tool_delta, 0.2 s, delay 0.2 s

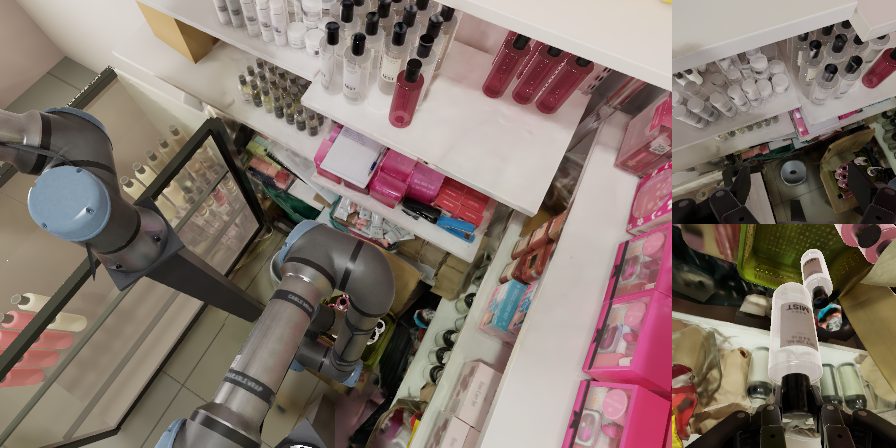R 118 1223 84, 68 72 -15, 20 1 98, 27. L -211 343 537, 35 89 29, 65 -1 -76, 88. Camera 645, 0 93 37, 100 0 0

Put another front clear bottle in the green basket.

R506496529499500499473
